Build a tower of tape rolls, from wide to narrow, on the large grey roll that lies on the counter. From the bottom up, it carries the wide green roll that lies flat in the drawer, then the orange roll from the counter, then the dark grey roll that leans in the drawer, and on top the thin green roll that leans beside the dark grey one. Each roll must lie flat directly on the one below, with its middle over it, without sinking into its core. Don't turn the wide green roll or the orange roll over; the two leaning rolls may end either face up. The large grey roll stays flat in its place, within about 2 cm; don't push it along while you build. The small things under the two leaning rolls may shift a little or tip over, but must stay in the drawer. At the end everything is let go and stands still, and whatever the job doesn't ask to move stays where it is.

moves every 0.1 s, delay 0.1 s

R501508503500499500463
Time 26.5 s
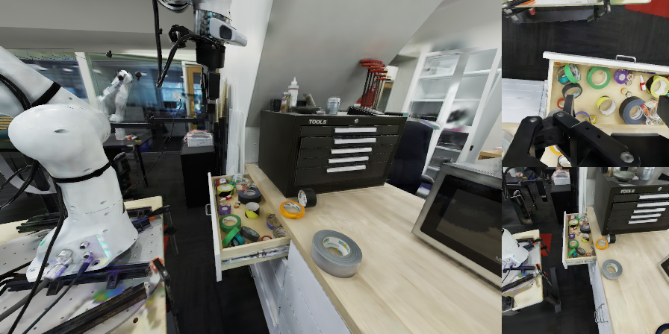C521 R465510385484597516462479590083e364446329

R503516506500499500463
R507529514500497499466
R510539521500496498476
R513551532499493498486
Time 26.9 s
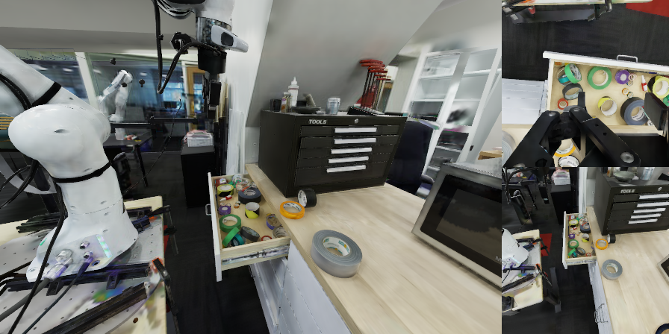C521 R466514386485598516462479590056e366445330

R516558540499491498500
R519564546499489498500
R521566549500487498500
R522568549500485497500
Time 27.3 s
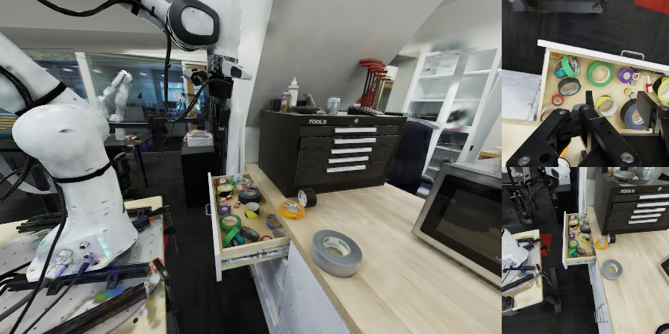C521 R470528395486598513456482588046e372442333

R522569549499485497500
R521571546499484497500
R520573545499483497500
R519575541499483497500
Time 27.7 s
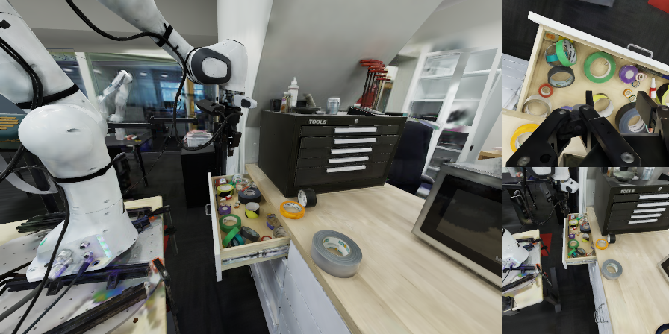C521 R476551410489599509441486580046e391438344

R518577539499482497500
R518578535499482497500
R518579533498482496500
R518581529498482496500
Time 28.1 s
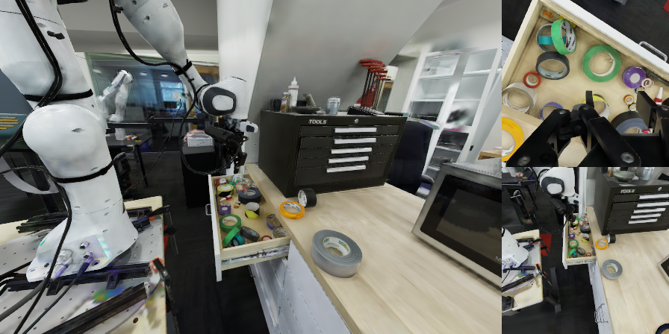C521 R479574419492599506429490569046e409439358

R517583526498482496500
R515584522498483496500
R515586520498484496500
R513587517498485496500
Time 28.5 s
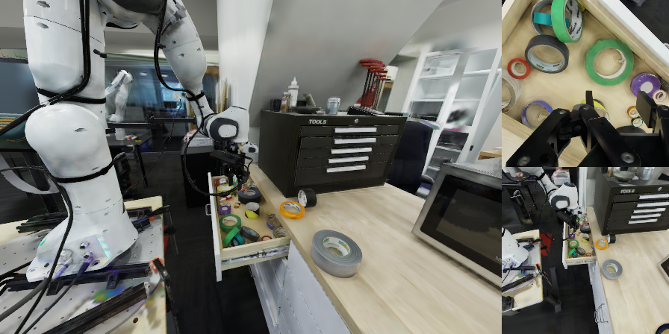C521 R482598425495600503418494557046e426447373

R512587516498486496500
R512582513498488496500
R512578510498489496500
R512565507499492497500
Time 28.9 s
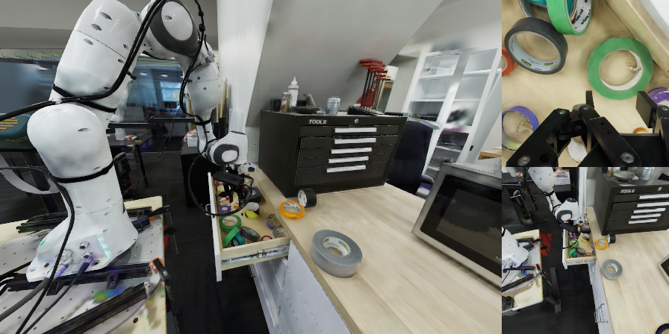C521 R482623428497600501412497548046e440461386

R512555505499493497500
R512539504500495497500
R512526504500496497500
R511514504500497498500
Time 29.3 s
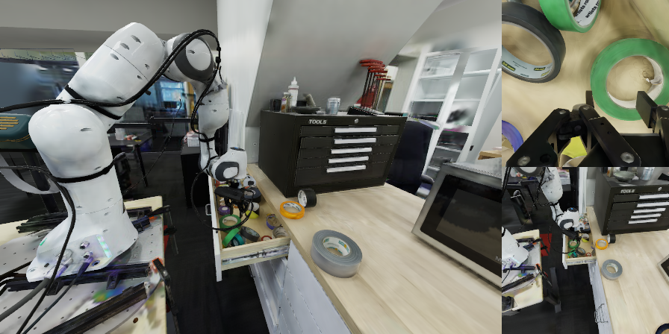C521 R483639429498600500410498544046e447474393

R510505503500497498500
R509500503500497498500
R507499501500497498500
R506499501499498498500
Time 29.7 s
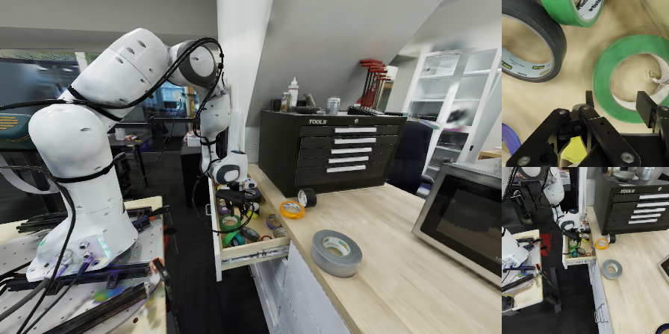C521 R484641430498600500410498543046e448477395

R506499500499498498500
R505499500
R503500500
hold
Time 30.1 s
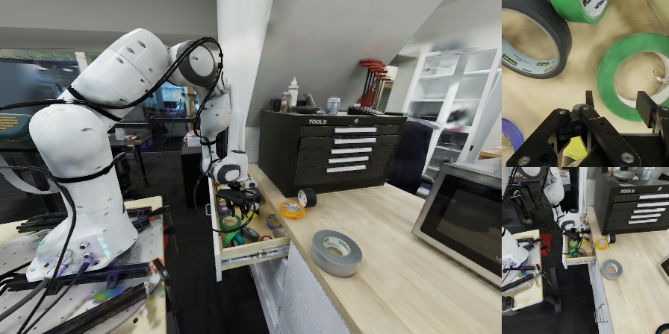C521 R485641430499600500409500542046e448477395

hold
hold
hold
hold
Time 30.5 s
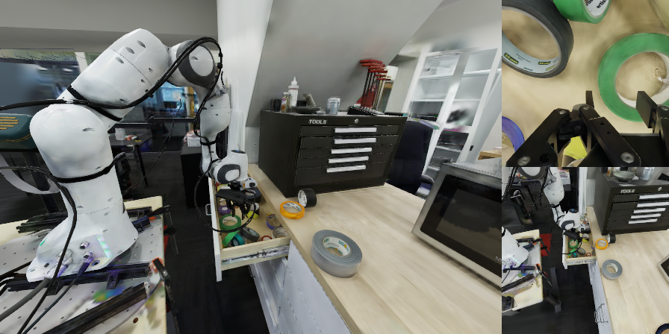C521 R486641430500600499409500541046e448477396

R500505498
R500510496
R500515495
R500519494
R501521496
R501522498
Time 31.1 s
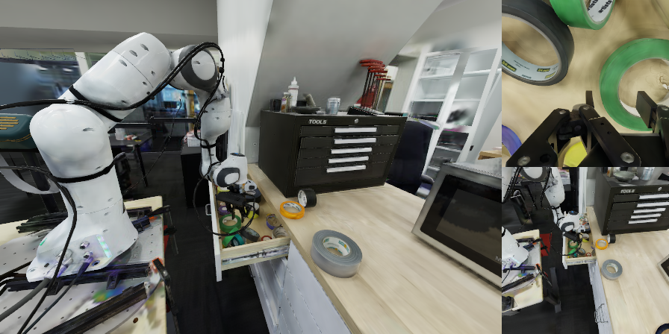C521 R485645428500600499409500542046e449480397

R502521500
R502520501
R502516501
R502512501
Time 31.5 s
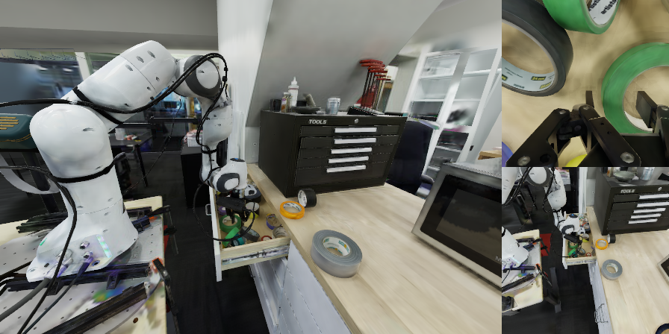C521 R485651427500600499409501542046e451485398

R502507501
R502503501
R501501501501500501491
R501500501501500501491
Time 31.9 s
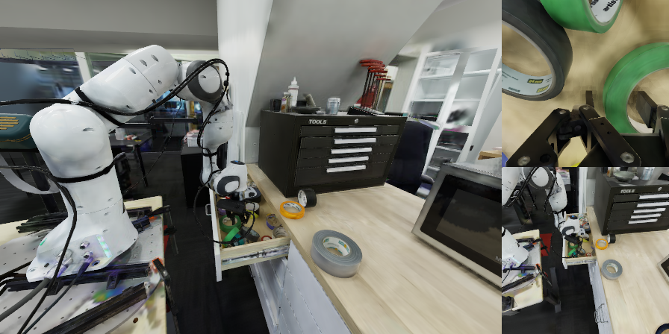C521 R485653428500600499409501542045e452487399

R500500500501500501494
hold
hold
R498500501
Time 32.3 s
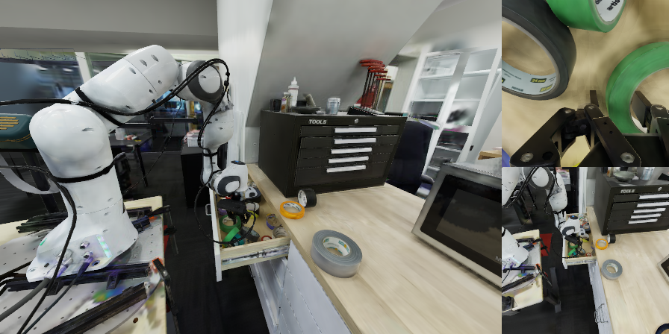C521 R486653427500600499409501542038e452488398

R498500502
R498500501
hold
hold
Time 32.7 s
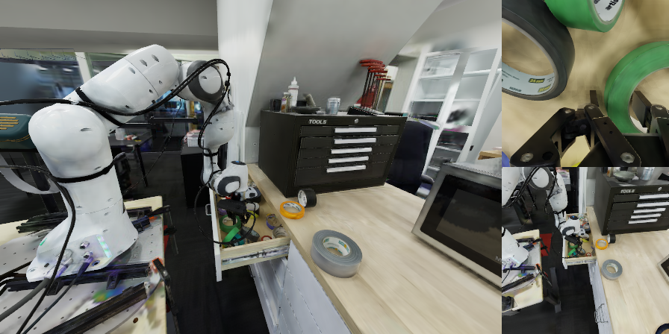C521 R486653428500600500409500542038e453488398

R500500500500500500462
R500500500500500500462
R500500500500500500465
R500500500500500500474
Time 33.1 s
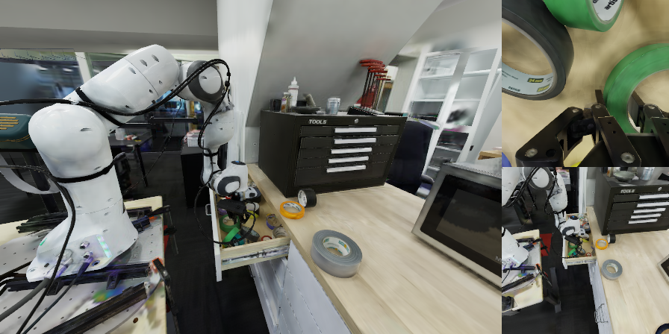C521 R486653428499600500409499541026e453488398

R500500500500500500474
R500500500500500500475
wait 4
R502490500
R504481501
R508463501
R511446501
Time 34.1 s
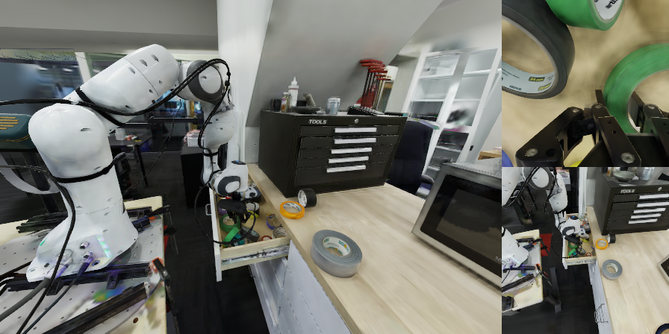C521 R486652428500600501409500541026e453486397

R517429492499501500490
R522416483499502501490
R529414469498503501490
R534416459498504501490
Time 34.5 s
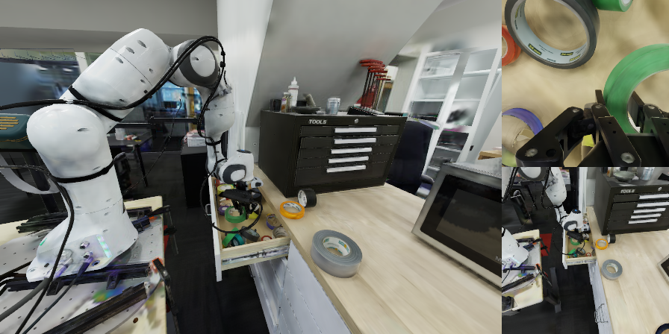C521 R495637428501600501410501543026e450476391

R538424450499505501490
R539433446499506501490
R541442443499506502490
R542448444500507502490
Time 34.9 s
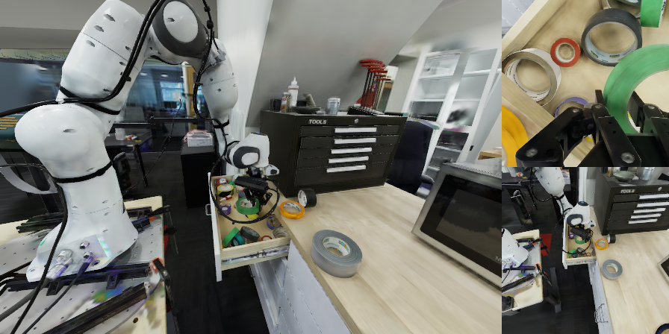C521 R510617415502600500412502547026e447463378

R545454445500507502490
R548458447501508501490
R550463447501508501490
R552466447501508501490
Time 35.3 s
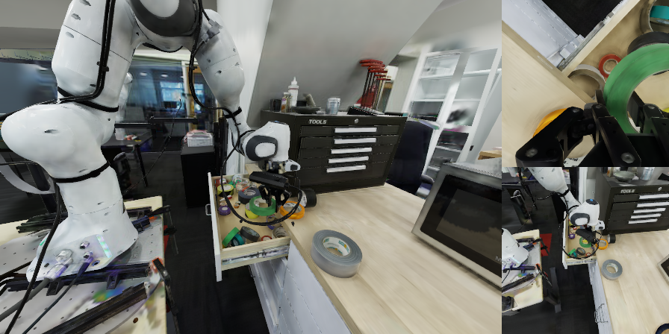C521 R526604396502600499415502553026e447458367

R554470446501508501490
R556473446501508501490
R558479446501508502490
R560484446501507502490
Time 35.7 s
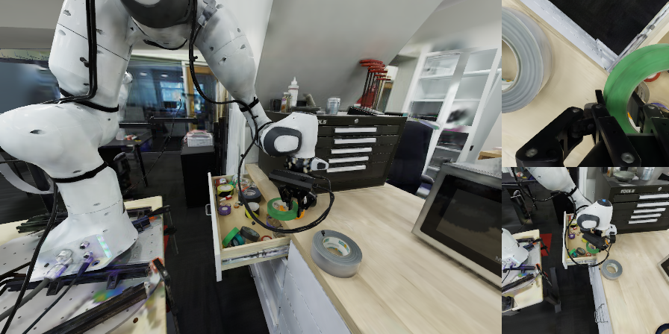C521 R540596379503600499419503559026e449458361

R562491446502507502490
R564495446502506501490
R562502449502505501490
R560506453502504501490
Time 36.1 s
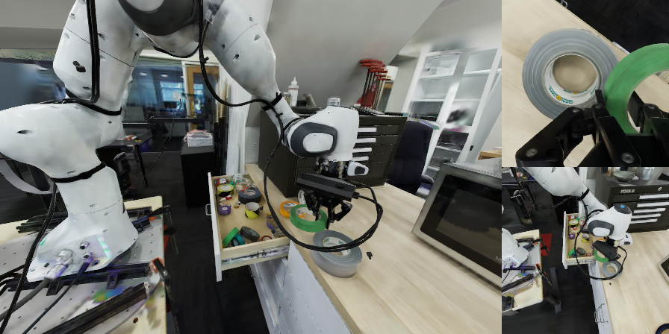C521 R559591357503600498424503565026e456464354

R550514465502503501490
R543519475
R529520490
R519518501
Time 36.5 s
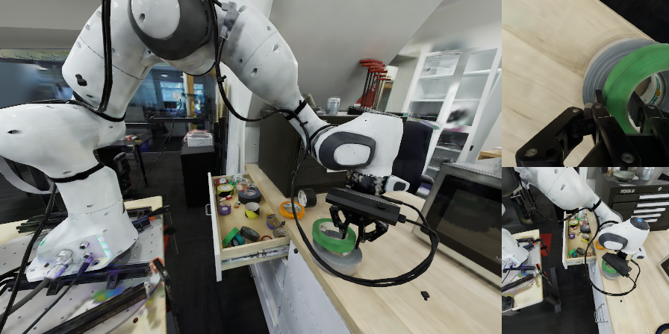C521 R571594343503600498426503567026e464473349

R512511508
R507503510
R505497510
R504495510
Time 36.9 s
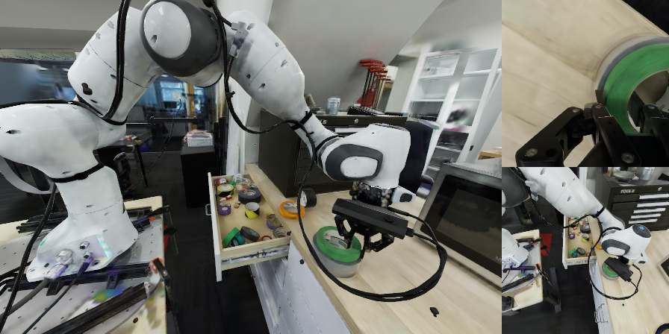C521 R575600341503600498426503567026e468479348

R503494510
R502495510
R502497509
R501498506
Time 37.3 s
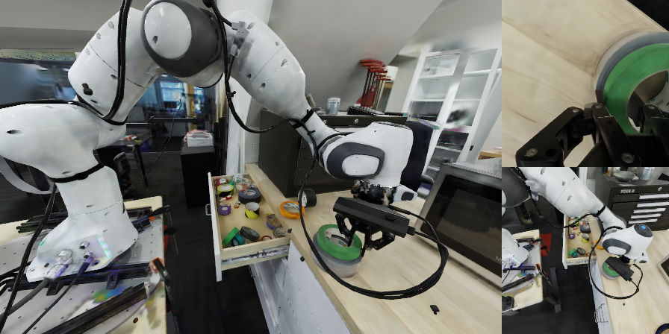C521 R576599342502600500426502567026e468480348

R500500502
hold
R500501497
R500501498
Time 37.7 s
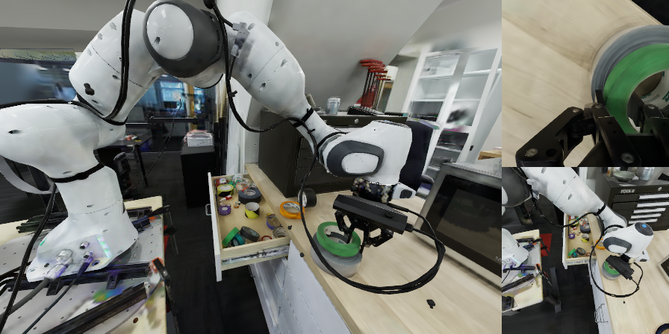C521 R576599344502600500426501567026e468480349

hold
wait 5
R499503499
R499506498500500501490
R499509498
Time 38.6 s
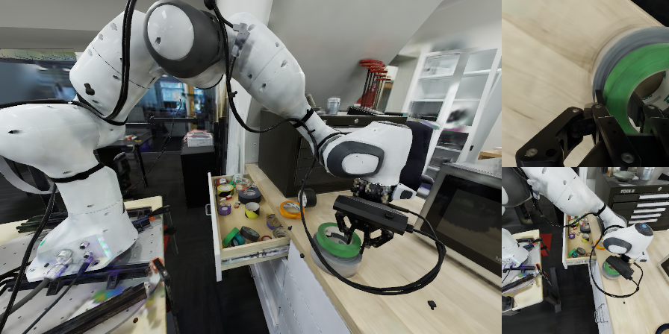C521 R576599343502600500426501567026e468480349

R500511498500500502490
R500510498
R501508498
R501505498
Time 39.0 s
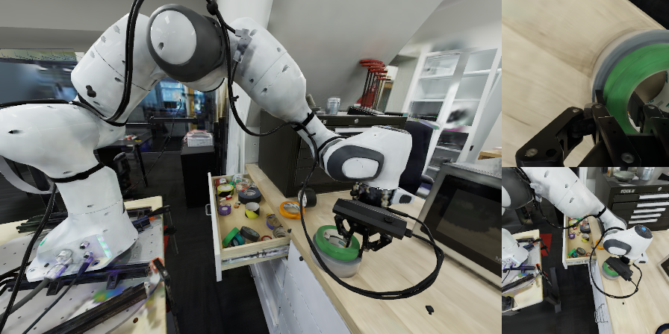C521 R576602343500600500426500567026e469482349

R501503499
R501503499
R501503499
R501503499500500500528
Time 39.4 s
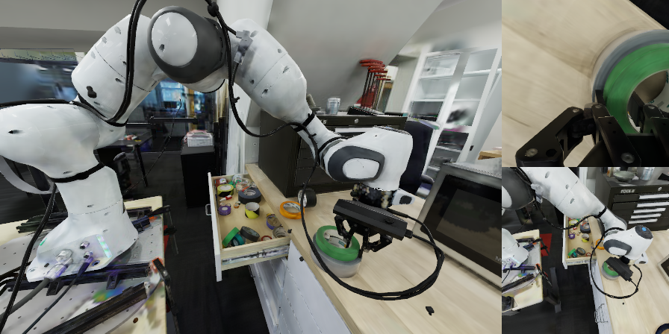C521 R576602343500600500426500567026e469482349

R501503499500500500528
R501503499500500500528
R501502499500500500520
R500500499500500500510
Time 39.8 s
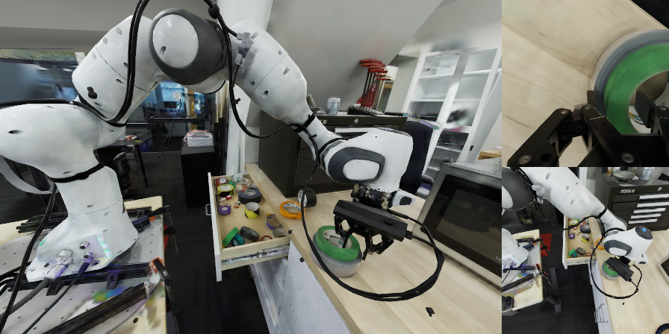C521 R576603343500600500426500567048e470483349

hold
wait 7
R499490500
R499481501
R498463502
